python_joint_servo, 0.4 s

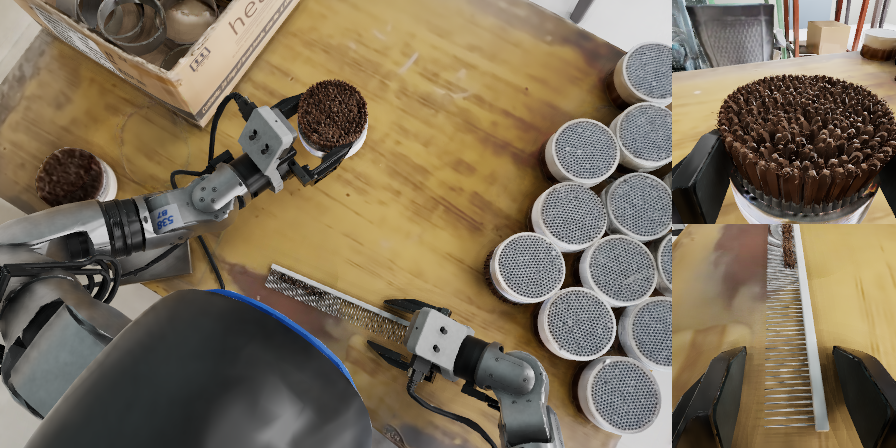R joints -18 -45 40 8 18 -18 59, 157 -52 9, -12 87 -47, 99 13 -1, 49. L joints -16 57 -43 -6 -46 -21 21, 324 129 82, 93 -34 -12, -34 -94 1, 70. Camera 107 -13 700, 18 11 -98, 52 -86 0
right.servo_j([-0.312, -0.787, 0.694, 0.132, 0.318, -0.315, 1.029])
right.gripper.move(0.049)
left.servo_j([-0.276, 0.996, -0.756, -0.111, -0.810, -0.360, 0.361])
left.gripper.move(0.070)

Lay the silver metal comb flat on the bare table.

right.servo_j([-0.325, -0.757, 0.705, 0.185, 0.303, -0.352, 1.039])
right.gripper.move(0.007)
left.gripper.move(0.029)
